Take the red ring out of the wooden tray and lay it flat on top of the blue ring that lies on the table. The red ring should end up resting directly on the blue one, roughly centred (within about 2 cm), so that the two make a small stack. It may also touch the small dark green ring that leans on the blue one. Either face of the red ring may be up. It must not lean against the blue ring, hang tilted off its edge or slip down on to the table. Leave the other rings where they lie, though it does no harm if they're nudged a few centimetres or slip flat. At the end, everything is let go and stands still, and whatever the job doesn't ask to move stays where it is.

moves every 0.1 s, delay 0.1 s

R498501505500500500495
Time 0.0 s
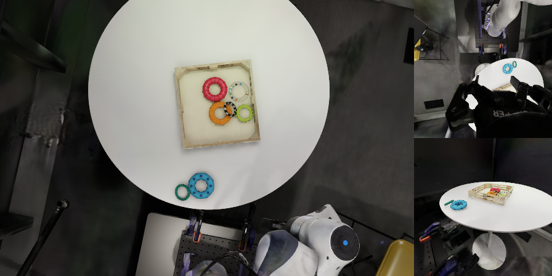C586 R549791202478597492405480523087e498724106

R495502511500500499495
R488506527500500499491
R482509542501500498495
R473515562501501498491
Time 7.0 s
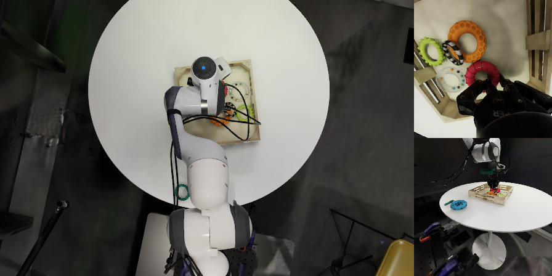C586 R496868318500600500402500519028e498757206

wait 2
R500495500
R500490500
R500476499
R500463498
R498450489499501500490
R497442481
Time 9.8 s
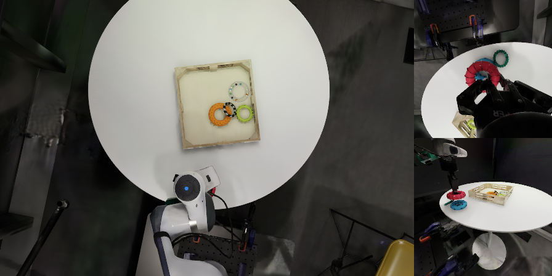C586 R485852229500600496407501536028e501719135

R496492513
R496492513
R497493512
R497494510
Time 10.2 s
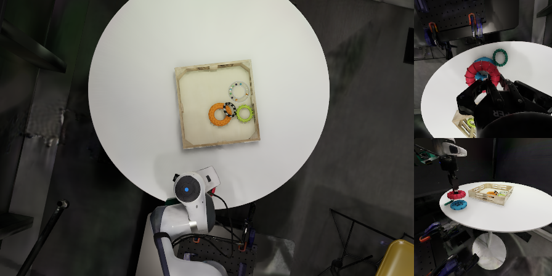C586 R484851230500600498407501536028e501719135

R497496507
R498499504
R499501501
R499502500
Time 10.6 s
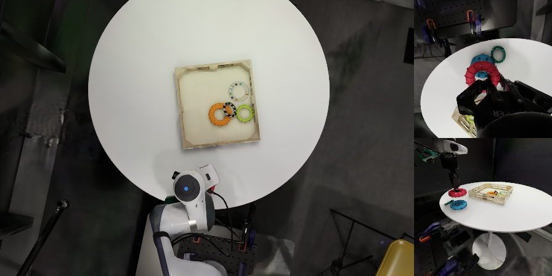C586 R484850233500600500407500535028e501719135

R499502499
R499502499
R500502499
hold
hold
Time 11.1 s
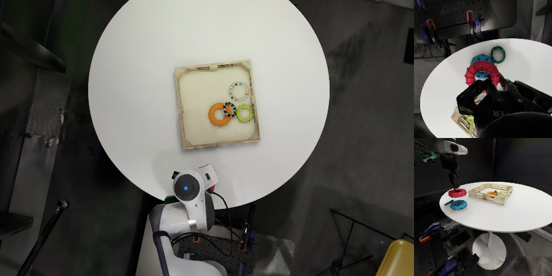C586 R484850233499600499407500536028e501719135

hold
hold
hold
hold
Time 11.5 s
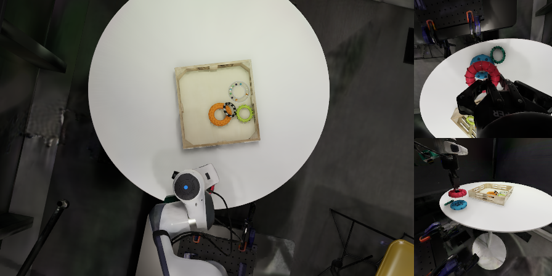C586 R483850233499600499407500536028e501719136

R500503498
R500506497
R500514495
R500522494
R500525495502500499490
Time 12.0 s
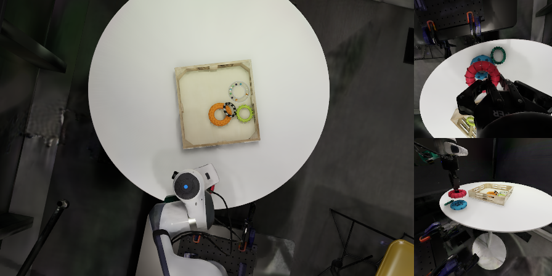C586 R484851232499600498407500536028e500719137

R499527496
R500524497
R501520498
R502514499
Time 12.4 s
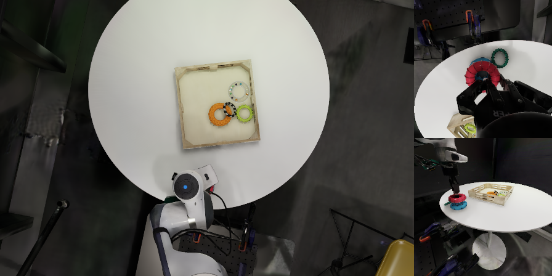C586 R483858231499600497406501535028e500719142

R503510499503501499490
R503507500503501499490
R503505499503500499490
R502504499503500499490
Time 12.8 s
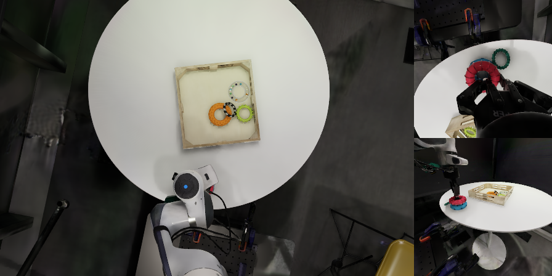C586 R483860231499600497407501536028e499719144

R502503499503500499490
R502503500503500499490
R502503500503500499490
R503503499
R503502499
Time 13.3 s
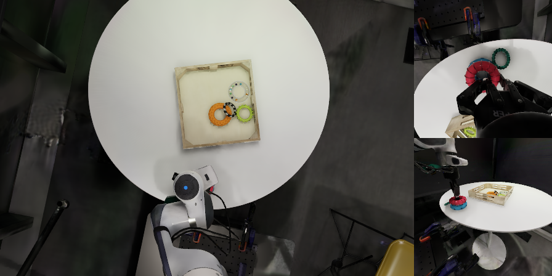C586 R483861231499600498407500536028e499719144

R502501499
hold
hold
hold
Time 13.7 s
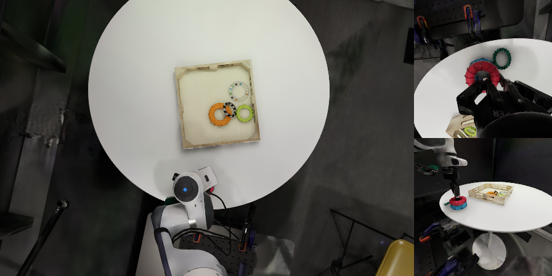C586 R483861231500600499407500536028e499719144

hold
R501499499500500500526
R501499499500500500526
R501499499500500500526
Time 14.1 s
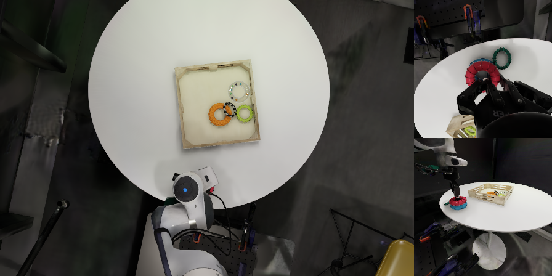C586 R483861231500600499407500536031e499719144

R500499500500500500520
R499498501501500500511
R499497502
R499498501
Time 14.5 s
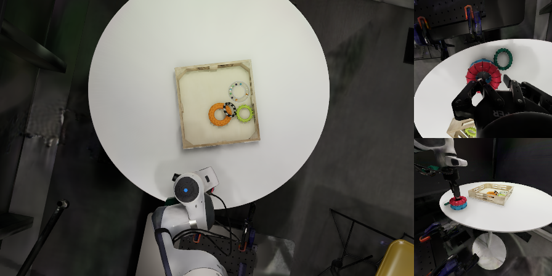C586 R484862230500600499407501536055e499719144

R499498500
hold
hold
hold
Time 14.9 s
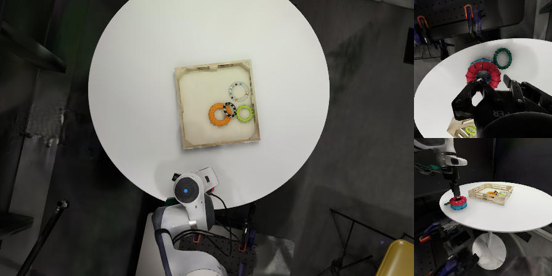C586 R484861231500600500407500536055e499719143

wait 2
R499498500
R499495500
R499488500
R499481500
R500470498
R500459498
